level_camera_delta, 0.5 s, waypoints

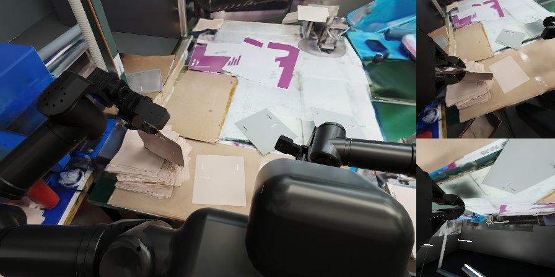R 412 676 571, 41 31 86, 14 -95 27, 2. L -167 554 483, 21 93 30, -51 36 -78, 9. Camera 802, 0 78 62, 100 0 0

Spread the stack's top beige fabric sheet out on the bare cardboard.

R551446510511490496498 L568496493503519498491
